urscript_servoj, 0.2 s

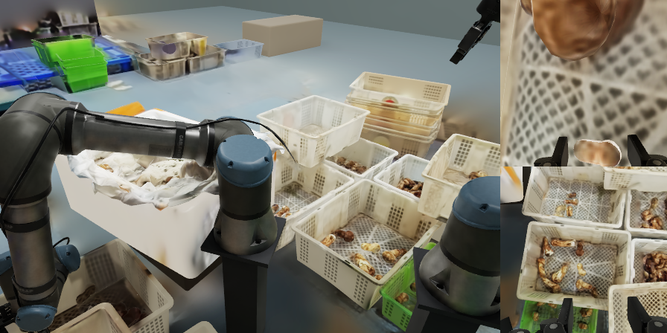R joints -81 -85 -98 -78 107 -59, 499 -206 752, 13 33 -93, 93 -36 0, 50. L joints 33 -166 -93 -20 111 -42, -262 711 36, -24 -30 -92, 26 90 -36, 55. Camera -580 16 979, 81 28 -52, 33 -94 0
servoj([-1.4207, -1.4879, -1.7025, -1.3651, 1.8762, -1.0367]) # right
rq_move(110) # right
servoj([0.5678, -2.9001, -1.6223, -0.3522, 1.9381, -0.7290]) # left
rq_move(94) # left

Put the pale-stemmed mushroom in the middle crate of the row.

rq_move(111) # right
servoj([0.5640, -2.8403, -1.6761, -0.3481, 1.9143, -0.7225]) # left
